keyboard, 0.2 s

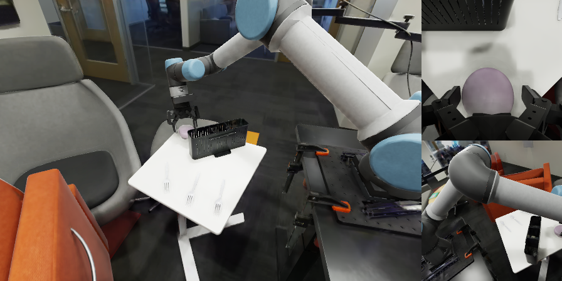R -101 551 799, 16 93 -34, -91 0 -42, 85. Camera 593, 1 61 79, 100 -2 0

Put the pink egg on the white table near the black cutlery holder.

> a2 r31 w5
